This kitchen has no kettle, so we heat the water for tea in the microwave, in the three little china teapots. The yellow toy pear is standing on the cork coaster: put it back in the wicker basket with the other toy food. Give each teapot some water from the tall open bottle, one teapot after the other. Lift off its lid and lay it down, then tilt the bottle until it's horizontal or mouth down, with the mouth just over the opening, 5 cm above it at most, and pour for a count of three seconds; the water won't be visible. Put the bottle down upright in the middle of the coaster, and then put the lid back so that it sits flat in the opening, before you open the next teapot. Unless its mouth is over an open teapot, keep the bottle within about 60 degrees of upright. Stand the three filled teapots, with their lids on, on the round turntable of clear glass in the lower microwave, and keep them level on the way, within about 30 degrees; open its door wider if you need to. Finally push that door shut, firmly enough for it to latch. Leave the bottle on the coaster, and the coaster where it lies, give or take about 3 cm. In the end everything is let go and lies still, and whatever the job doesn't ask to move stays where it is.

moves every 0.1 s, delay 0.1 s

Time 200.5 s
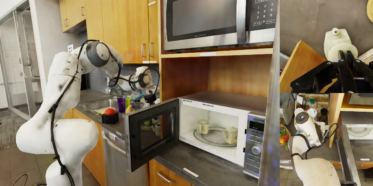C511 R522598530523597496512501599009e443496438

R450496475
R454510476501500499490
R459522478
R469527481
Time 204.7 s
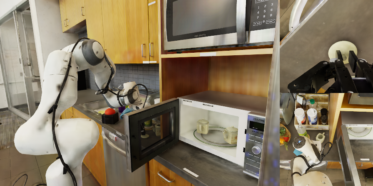C511 R502620522524597497512500599023e438494436

R501503501500499500505
R501503501
R501503502
R501502502
R502502502
R502502502
R502502501
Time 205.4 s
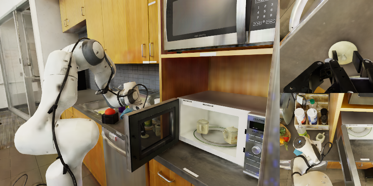C511 R502621522523597497512500599032e438494436

R502502501
R497485502
R493468502
R481452505499498497540
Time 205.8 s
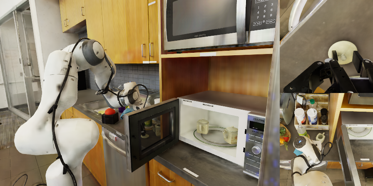C511 R503620522523597498511500599032e438494436

R469439505498496494540
R459447506498494489540
R453461506498492486540
R457478503498493486532
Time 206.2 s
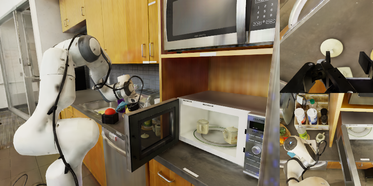C511 R495607527529596500504499600058e435490431

R460488502498492483524
R464490503499490480514
R469488506501489477505
R473486509503488476500
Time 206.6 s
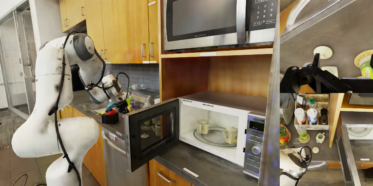C511 R482604531544590503492501600086e429489428

R481484511505488475500
R489483513506487475500
R498483514508488475500
R503484515509488475500
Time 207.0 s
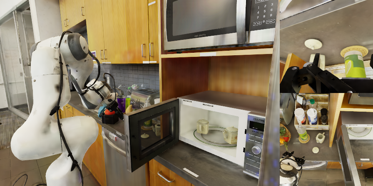C511 R475601535563576513477502597086e423488427

R510484516510488475500
R514483516510488475500
R519481517511488475500
R522480517512488475500
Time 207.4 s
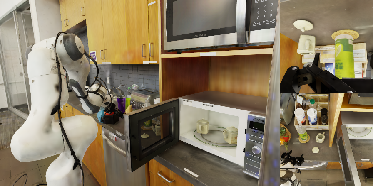C511 R477597539577558528465502594086e418490427

R527480518513489477500
R528482517513490479500
R526483516511491482500
R521487515509494487500e491511512
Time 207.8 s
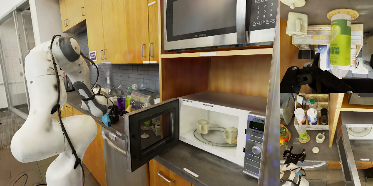C511 R485594543583537541455502589086e414492430

R516489515507496491500
R513489515506497494500
R513489516506497495500
R512489515505498496500
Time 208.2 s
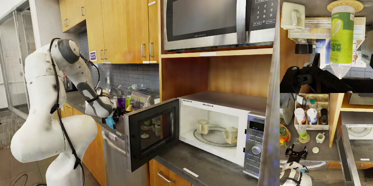C511 R490594545584530545453502588086e413495433

R511491515505498497500
R510492515504497497500
R509493515504497497500
R506494513504497498500
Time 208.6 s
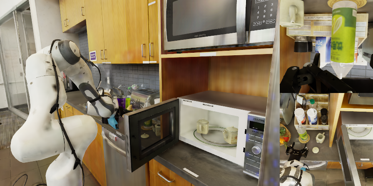C511 R493593546585528545453502588086e413496435

R504494512504497498500
R501493511504497499500
R500493511504497499500
R500492510504498499500
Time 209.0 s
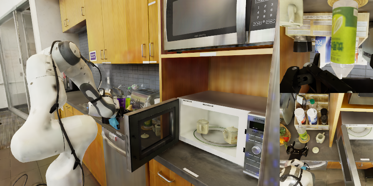C511 R494594547585527545452502588086e413497436

R500492510504498499500
R501493508503498499500
R501496505
R501498502
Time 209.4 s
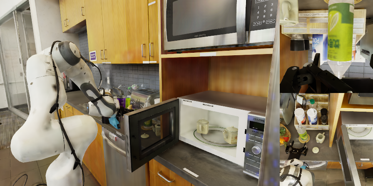C511 R494592549584525548451500587086e412497436

hold
hold
hold
R513503507
R526507514
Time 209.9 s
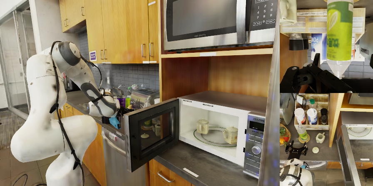C511 R495592549584524548450500587086e413498437

R526508514
R532510518
R533512521
R532512524e518521525
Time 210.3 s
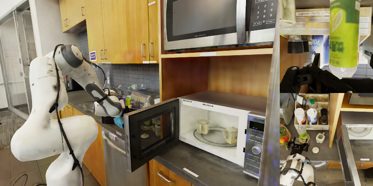C511 R503594552584525548451500587086e415501441

R531512524e521521524
R525511522
R520509519
R510505514
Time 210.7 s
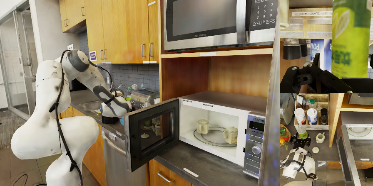C511 R513597557585525547451501587086e419507448

R502503511
R498501508
R496500506
R497500504
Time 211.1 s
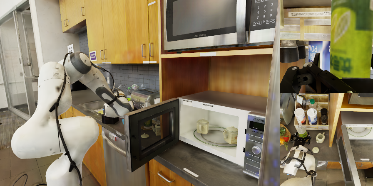C511 R515598560584524548451501587086e420509450

R498500503
R498500502500500501460
R499500501500500500460
R500499500500500500460
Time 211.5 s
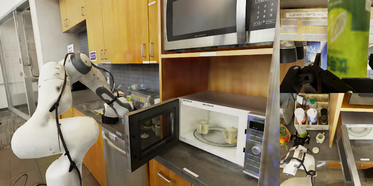C511 R514598561584524548450500587078e420509450

R500499499500500500460
R500498499500500500460
R500499498500500500460
R500499498500500500460
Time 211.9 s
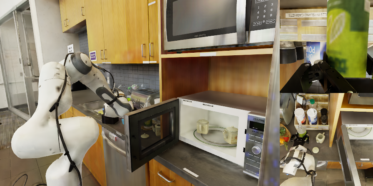C511 R514598561584525548450500587061e421509450

R500499498500500500460
R500499498
R500499498
R500499498
R500499498
R499482497500502501490
R499466496499503502490
R498465490497509505490
